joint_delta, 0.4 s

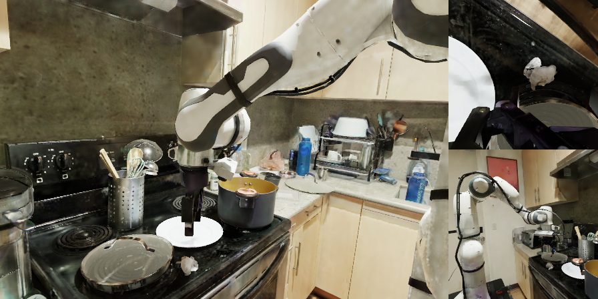R joints 2 -1 -3 -131 0 128 -32, 508 -7 127, -2 0 -100, -50 87 1, 79. Camera 86 464 441, 57 -80 -17, -81 -59 6

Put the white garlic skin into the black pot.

R500516500509504516487499
